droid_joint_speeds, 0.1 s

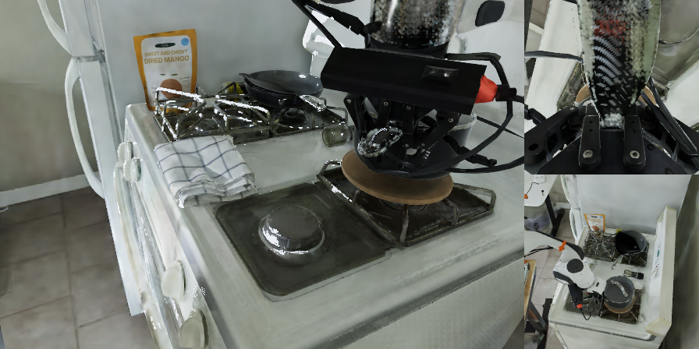R joints -15 10 -2 -113 11 136 -44, 630 -162 128, 26 6 -96, -34 94 -4, 21. Camera 223 -380 349, 54 66 -52, 79 -62 4

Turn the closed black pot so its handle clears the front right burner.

[-0.01, 0.06, 0.00, 0.02, 0.02, 0.00, -0.02, 1.00]
